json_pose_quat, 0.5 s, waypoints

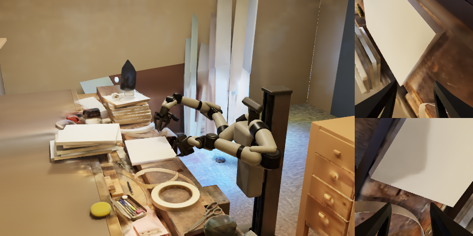R 484 -335 133, 41 28 -87, 68 54 49, 45. L 475 12 136, 46 -61 -64, -31 57 -76, 44. Base. Camera 911 1574 913, -26 -90 -34, -96 27 0
{"right": {"position": [0.484, -0.335, 0.133], "rotation": [0.129, 0.424, 0.868, 0.222], "gripper": 0.045}, "left": {"position": [0.475, 0.012, 0.136], "rotation": [0.153, -0.245, 0.872, -0.395], "gripper": 0.044}, "base": [0.000, 0.000, 0.000]}

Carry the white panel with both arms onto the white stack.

{"right": {"position": [0.489, -0.337, 0.128], "rotation": [0.120, 0.429, 0.868, 0.220]}, "left": {"position": [0.481, -0.009, 0.134], "rotation": [0.131, -0.254, 0.874, -0.394], "gripper": 0.045}}
